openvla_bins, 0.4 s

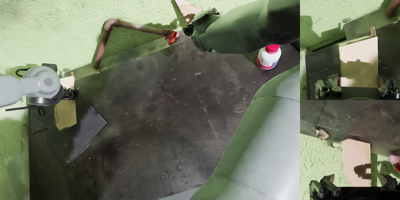R 188 -311 912, 9 -44 89, -82 48 32, 88. L -334 -13 920, -15 8 99, 99 3 15, 80. Camera 854, -22 -39 -89

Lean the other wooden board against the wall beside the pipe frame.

128 128 128 128 128 128 255 128 89 133 164 118 136 113
